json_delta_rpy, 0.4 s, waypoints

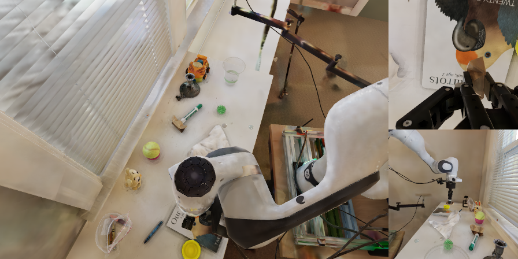R 489 181 98, 0 2 -100, 24 97 2, 20. Camera 486 267 799, 3 -45 -89, -100 -8 1

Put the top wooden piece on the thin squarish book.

{"arm": {"position": {"x": -8.1, "y": 35.0, "z": -32.5}, "rotation": {"roll": -1.0, "pitch": 0.3, "yaw": -6.2}, "grip": 0.00}}
